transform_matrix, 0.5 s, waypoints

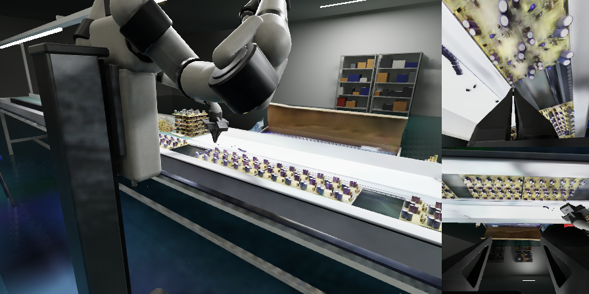R 274 -245 313, 54 1 -84, -2 100 0, 89. L 444 88 51, 6 8 -100, -86 51 -1, 3. Camera -376 -634 334, 74 62 -28, 64 -77 0
right matrix: -0.839 -0.017 0.544 0.274 -0.016 1.000 0.006 -0.245 -0.544 -0.003 -0.839 0.313; gripper: 0.089
left matrix: -0.504 -0.862 0.056 0.444 -0.858 0.507 0.081 0.088 -0.098 -0.007 -0.995 0.051; gripper: 0.003

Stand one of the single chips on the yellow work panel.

left matrix: -0.503 -0.863 0.052 0.428 -0.859 0.505 0.085 0.088 -0.099 -0.002 -0.995 0.035; gripper: 0.000
